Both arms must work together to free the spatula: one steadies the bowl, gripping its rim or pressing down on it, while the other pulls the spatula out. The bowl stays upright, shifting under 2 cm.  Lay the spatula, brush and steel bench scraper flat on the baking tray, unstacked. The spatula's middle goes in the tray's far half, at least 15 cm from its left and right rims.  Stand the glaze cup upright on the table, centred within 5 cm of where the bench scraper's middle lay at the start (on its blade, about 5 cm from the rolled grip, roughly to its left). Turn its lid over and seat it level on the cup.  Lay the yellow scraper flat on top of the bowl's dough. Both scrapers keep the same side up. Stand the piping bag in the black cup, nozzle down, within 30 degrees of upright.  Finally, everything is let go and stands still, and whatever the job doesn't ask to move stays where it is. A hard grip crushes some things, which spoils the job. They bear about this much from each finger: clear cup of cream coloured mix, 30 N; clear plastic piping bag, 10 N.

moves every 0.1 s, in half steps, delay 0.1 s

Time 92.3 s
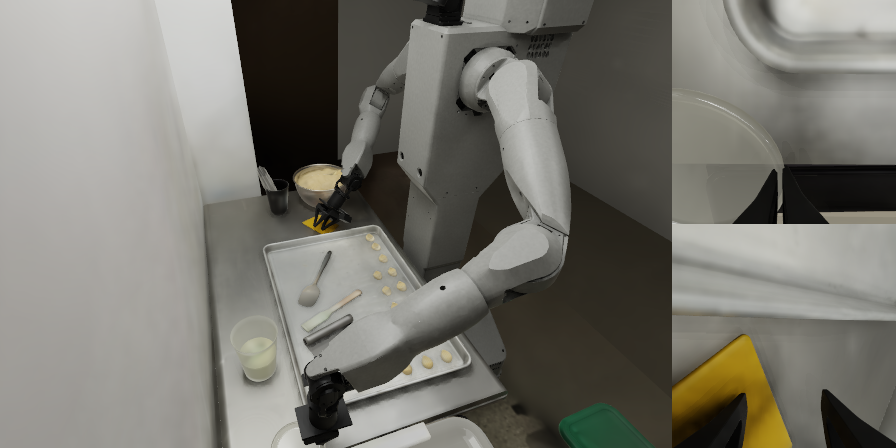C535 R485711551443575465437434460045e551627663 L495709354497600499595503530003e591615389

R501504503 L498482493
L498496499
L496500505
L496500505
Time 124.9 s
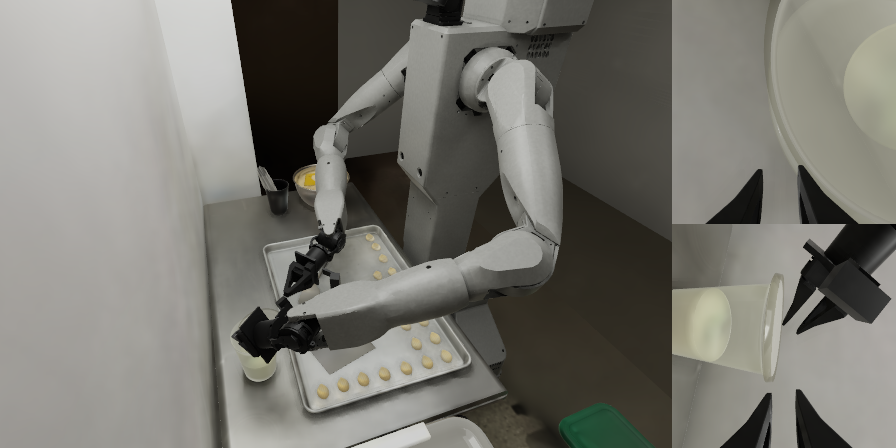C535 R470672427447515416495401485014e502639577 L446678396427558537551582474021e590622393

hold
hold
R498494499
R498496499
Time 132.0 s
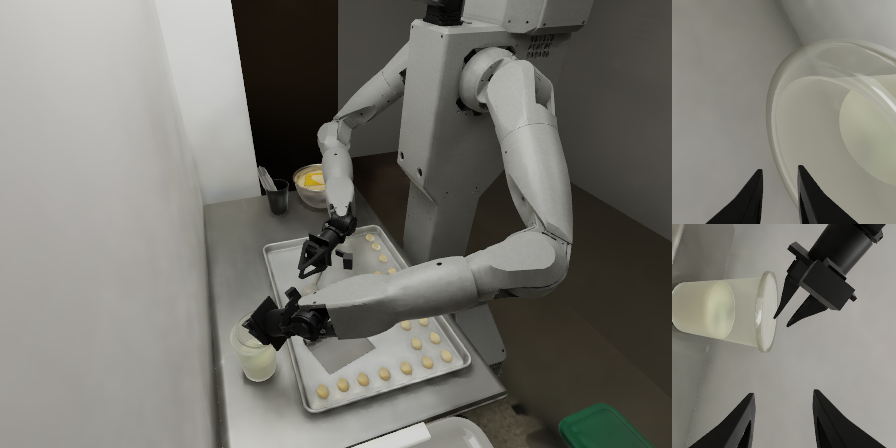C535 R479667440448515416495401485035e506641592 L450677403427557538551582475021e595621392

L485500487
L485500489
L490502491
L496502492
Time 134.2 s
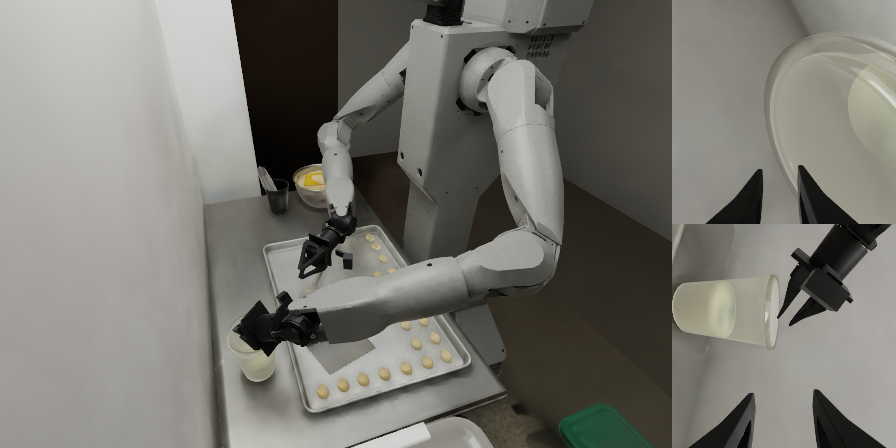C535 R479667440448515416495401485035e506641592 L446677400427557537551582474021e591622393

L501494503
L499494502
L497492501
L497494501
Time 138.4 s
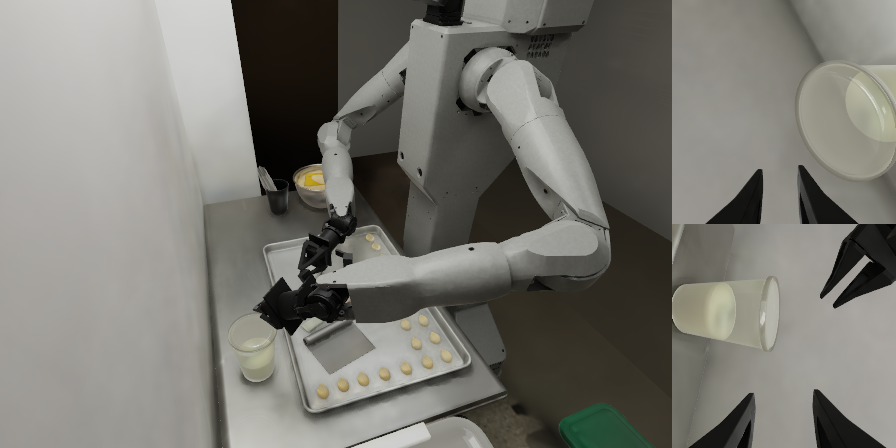C535 R479667440448515416495401485035e506641592 L464658397427558537552581473021e608608383

L540470479
L529468495
L520476502
L509490497
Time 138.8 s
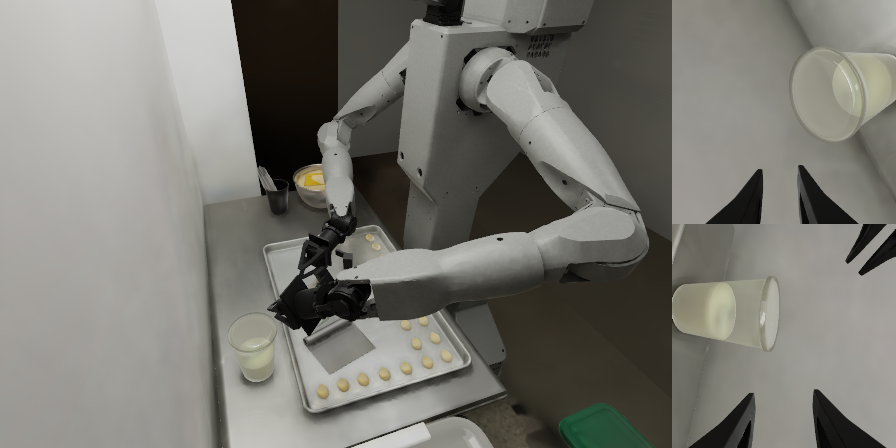C535 R479667440448515416495401485035e506641592 L470653394427559536552581473021e615601380

L500494500
L498494506
L498494506
L498494506
L499496504
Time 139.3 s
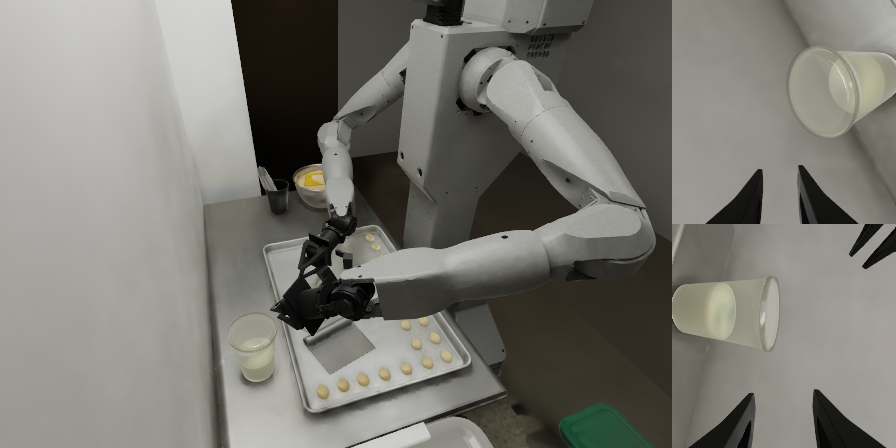C535 R479667440448515416495401485035e506641592 L471653393428559536552581473021e616600380

hold
hold
hold
hold
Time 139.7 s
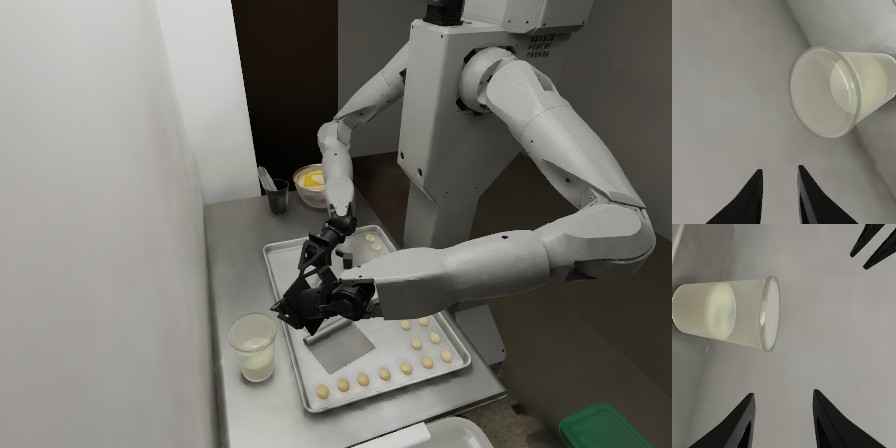C535 R479667440448515416495401485035e506641592 L471652393427558536552581473021e616600380

hold
hold
hold
hold
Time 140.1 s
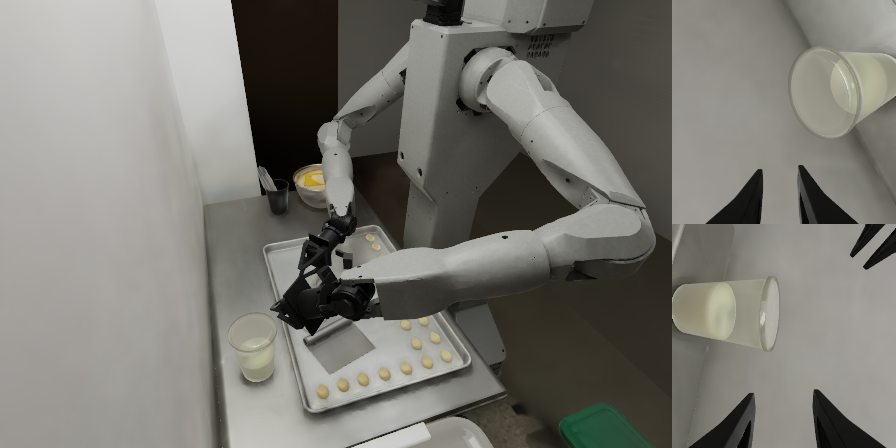C535 R479667440448515416495401485035e506641592 L471652393427558536552581473021e616600380

hold
hold
hold
hold
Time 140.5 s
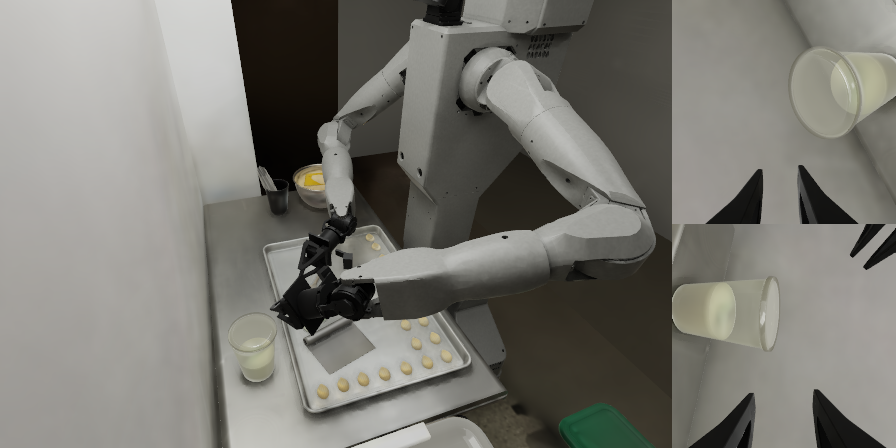C535 R479667440448515416495401485035e506641592 L471652393427558536552581473021e616600380

done
